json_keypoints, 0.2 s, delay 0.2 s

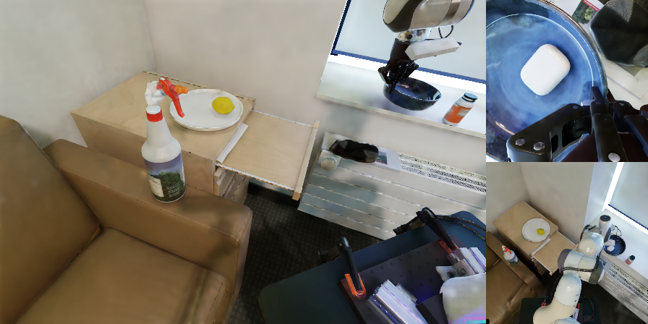R 599 -347 128, -4 -16 -99, 16 97 -17, 6. Camera 62 417 484, 66 -28 -70, -33 -94 7
{"arm": {"points": [604.0, -327.2, 246.3, 597.0, -359.3, 130.1, 601.2, -333.7, 125.8]}}

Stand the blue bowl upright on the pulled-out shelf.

{"arm": {"points": [606.6, -326.1, 246.3, 600.8, -355.9, 129.7, 603.9, -336.4, 126.3]}}
